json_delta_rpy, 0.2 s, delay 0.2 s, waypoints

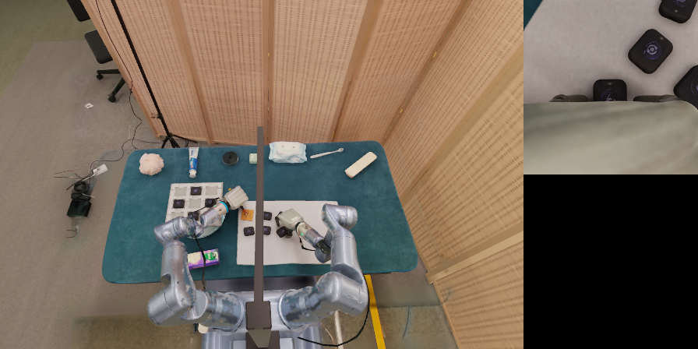R 364 -108 21, -25 40 -88, 85 53 0, 53, tips -21 89 125, -35 131 145, -32 80 87, -47 77 77, -62 78 66. L 505 97 38, 22 1 -97, 54 -84 11, 12, tips -2 96 110, 17 114 139, 24 77 98, 36 78 78, 52 78 69. Camera -129 -8 1287, 53 -1 -85, -3 -100 -1

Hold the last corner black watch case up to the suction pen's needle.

{"right": {"position": {"x": -2.0, "y": 0.1, "z": -6.0}, "rotation": {"roll": 0.0, "pitch": 0.3, "yaw": 0.2}, "grip": 0.55, "thumb": {"thumb_x": 0.1, "thumb_y": 0.5, "thumb_z": -0.5}, "index": {"index_x": 0.0, "index_y": -0.7, "index_z": -0.1}}, "left": {"position": {"x": -0.3, "y": -0.3, "z": 0.3}, "rotation": {"roll": 0.0, "pitch": -0.1, "yaw": -0.1}, "grip": 0.00, "thumb": {"thumb_x": 0.2, "thumb_y": -0.5, "thumb_z": 1.2}, "index": {"index_x": 0.0, "index_y": -0.9, "index_z": -0.4}}}
